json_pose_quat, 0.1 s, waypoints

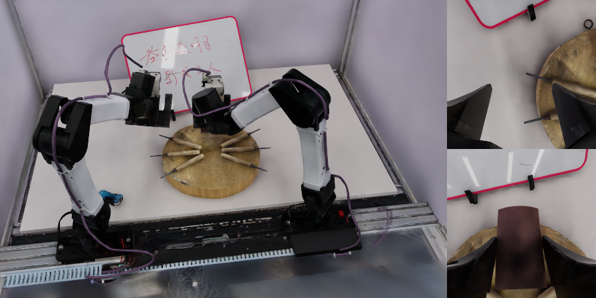R 383 -45 107, 93 -1 -38, -2 -100 -3, 66. L 361 137 127, 74 -19 -65, -25 -97 0, 84. Camera -739 62 1041, 72 -10 -69, -13 -99 0
{"right": {"position": [0.383, -0.045, 0.107], "rotation": [0.007, -0.830, 0.016, -0.557], "gripper": 0.066}, "left": {"position": [0.361, 0.137, 0.127], "rotation": [0.053, 0.901, -0.115, 0.415], "gripper": 0.084}}

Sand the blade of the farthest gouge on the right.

{"right": {"position": [0.385, -0.046, 0.093], "rotation": [-0.013, -0.830, 0.023, -0.557], "gripper": 0.046}, "left": {"position": [0.355, 0.147, 0.128], "rotation": [0.046, 0.906, -0.105, 0.407], "gripper": 0.085}}
